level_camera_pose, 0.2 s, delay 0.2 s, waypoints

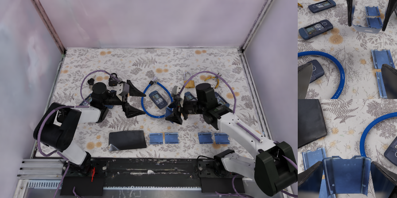R 74 793 395, -90 40 20, 24 4 97, 58. L -40 778 433, 100 1 -1, -1 -3 -100, 84. Camera 950, -2 86 50, 100 2 0
R519698349410540520524504597058 L490695358600501499499497400084

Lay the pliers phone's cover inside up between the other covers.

R538724332461592503507499600016 L489694358600501500500498400085
